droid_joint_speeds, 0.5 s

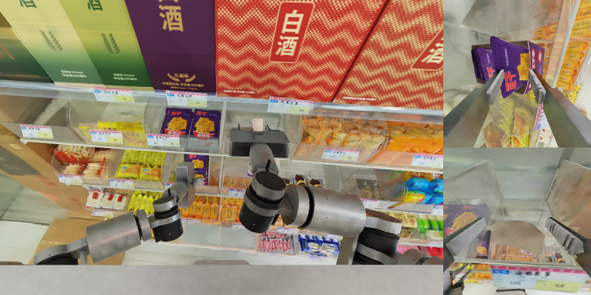R joints 134 -109 12 76 -23 -92 -102, 516 -97 418, 89 -3 -46, -4 -100 0, 78. L joints -96 -105 150 -59 45 51 10, 497 107 143, 68 -17 -71, -73 -1 -69, 33. Torso joints 335. Base. Camera 84 2 907, 59 0 -81, 0 -100 0

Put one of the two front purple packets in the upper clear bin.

[0.00, 0.00, 0.00, 0.00, 0.00, 0.00, 0.00, 0.01, -0.02, -0.01, -0.01, 0.07, 0.04, -0.04, -0.04, 0.60, 0.000, 0.000, 0.000, 0.000]
